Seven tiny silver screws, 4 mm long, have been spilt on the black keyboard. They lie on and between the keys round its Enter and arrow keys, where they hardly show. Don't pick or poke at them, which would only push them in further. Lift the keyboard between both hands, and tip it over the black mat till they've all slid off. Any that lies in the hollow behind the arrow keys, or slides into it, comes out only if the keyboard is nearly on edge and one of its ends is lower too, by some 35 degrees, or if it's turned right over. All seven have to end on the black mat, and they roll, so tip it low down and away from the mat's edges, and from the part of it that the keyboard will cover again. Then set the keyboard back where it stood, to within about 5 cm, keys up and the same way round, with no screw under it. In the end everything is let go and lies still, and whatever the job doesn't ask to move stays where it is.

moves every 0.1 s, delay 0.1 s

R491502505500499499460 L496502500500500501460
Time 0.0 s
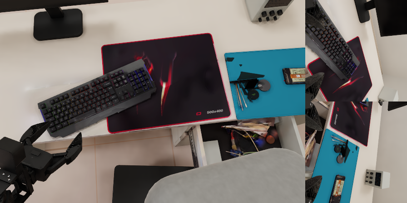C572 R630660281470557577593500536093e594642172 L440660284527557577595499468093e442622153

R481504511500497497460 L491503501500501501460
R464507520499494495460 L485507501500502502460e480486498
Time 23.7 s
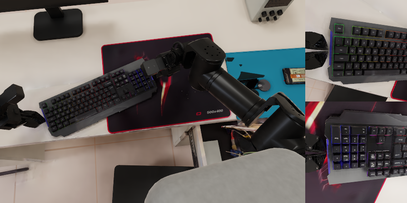C572 R501712349460590515461468587000e574628271 L396714296540592506546486412000e392611221

R474495485498496504500 L515496508503501496500
R474494485499496504500 L515496508503501496500
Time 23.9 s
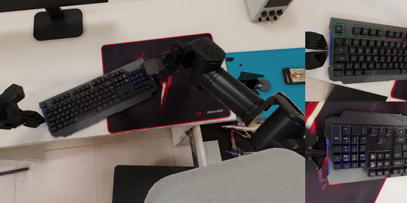C572 R501712349460590515461468587000e573627271 L396714296540592506545486412000e392611221

R474494485499496504500 L515496508503501496500
R474495485499495504500 L515495508503501496500
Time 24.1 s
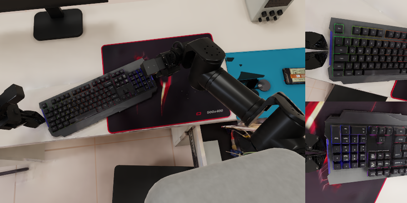C572 R501712349460590515462468587000e573627271 L396714296540591506546486412000e392611221

R474495485499495504500 L515495508503501496500
R474495485499495504500 L515496508503502497500
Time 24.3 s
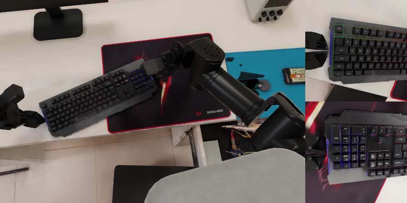C572 R501712349460590515462468587000e573628271 L396714296540591506546486412000e392611221

R483497490499497503500 L508498505502501498500
R491499494499498501500 L502500502501500499500
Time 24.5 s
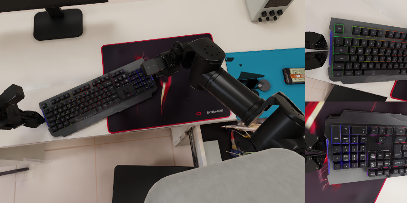C572 R501712349460590515461468587000e573627271 L396714296540591507546486412000e392611220

R497500497499499501500 L497500499500500500500
R502501500500500500500 L492501497
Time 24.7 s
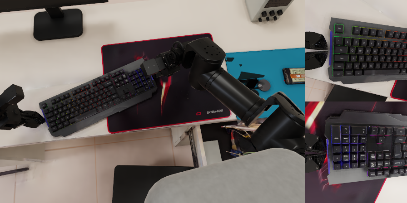C572 R501712349460590515461468587000e573627271 L396714296540591507546486412000e392611220

R508494502500500500540 L488494494500500501540
R513487503500500500540 L485487491499499501540
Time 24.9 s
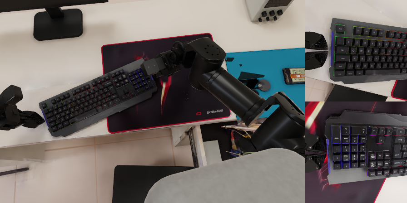C572 R501712349460590515461468586003e574627271 L394714296540591507546486412003e392610220

R517475501500500500540e528494504 L486474487499500501540
R516463499500500501540e534493503 L487469483500500501540
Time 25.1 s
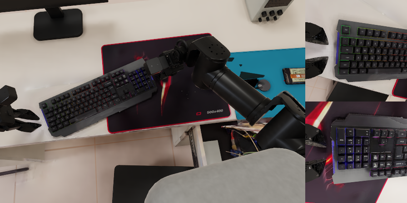C572 R504709349460590515461469587032e578627271 L392710294540591507546486413031e390605220

R510475499501499500540 L492478487499501501540
R508474497500499500540 L502485486497504501540
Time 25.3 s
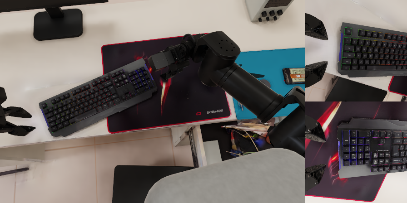C572 R508702349460590515461469587055e584626272 L390704292541591509547487413055e388594221

R505481497499500500530 L498484487499501501531
R509470500501500501517 L483472477497501504518
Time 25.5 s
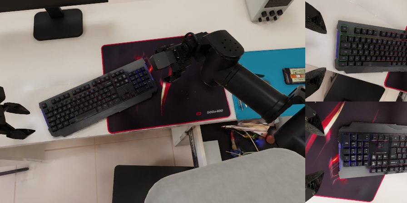C572 R509699348461591514460470587080e587625272 L392700292542590509546487412079e387583226

R509468497500500501507 L487471478497500502508
R510465499 L492471484
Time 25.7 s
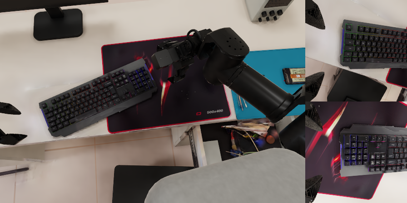C572 R511694347461591514460470586092e590624272 L389695288541591508546487412091e389572231

R505476500 L496482489
R502484502 L497488493
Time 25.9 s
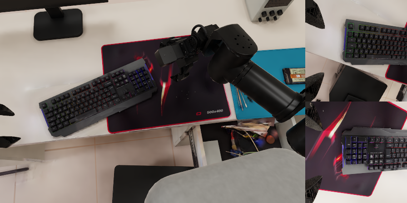C572 R513689346461591514460470586093e593624271 L388690285540591507546486412093e390566232

R501492501 L499495497
R500494502
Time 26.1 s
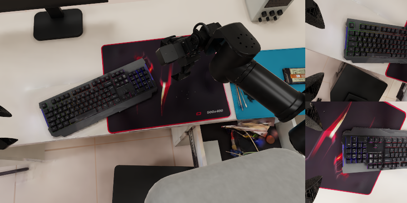C572 R513687346461591514460470586093e594623271 L388688284540592506546486412093e390564232

R500496503
R500496503
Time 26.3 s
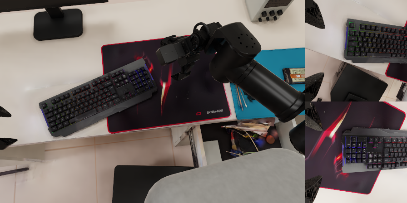C572 R513687346461591514460469586093e595623271 L388688284540592506546486412093e390563232

R500496503
R500497501
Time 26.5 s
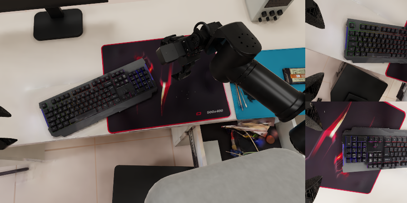C572 R513686346460591514460469586093e595623271 L387688284540592506546486412093e390563231

hold
hold
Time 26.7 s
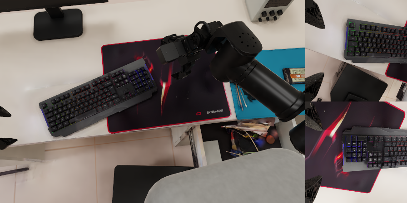C572 R513686346460591514461469587093e595623271 L387688284540592506546486412093e390563231

hold
hold
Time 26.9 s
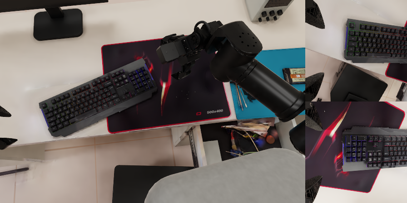C572 R513685346460591514461469586093e595623271 L387688284540592507546486412093e390563231

hold
hold
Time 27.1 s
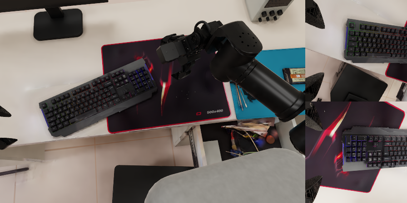C572 R513685346460591514461469586093e595623271 L387688284540592507546486412093e390563231

hold
hold
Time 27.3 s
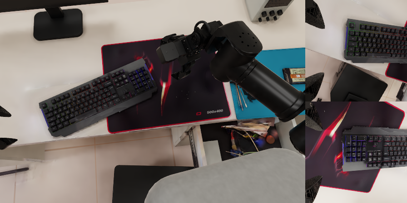C572 R513685346460591514461469586093e595623271 L387688284540592507546486412093e390563231

hold
hold
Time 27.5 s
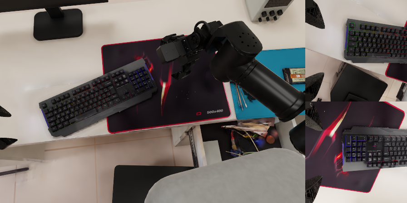C572 R513685346460591514461469587093e595623271 L387688284540592507546486412093e390563231

hold
hold
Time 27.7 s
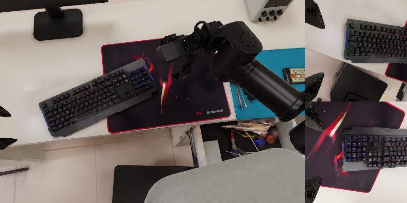C572 R513685346460591514461469587093e595623271 L387688284540592507546486412093e390563231

hold
hold
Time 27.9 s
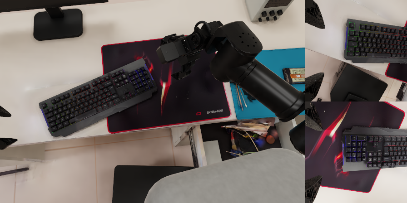C572 R513685346460591514461469587093e595623271 L387688284540592507546486412093e390563231

done
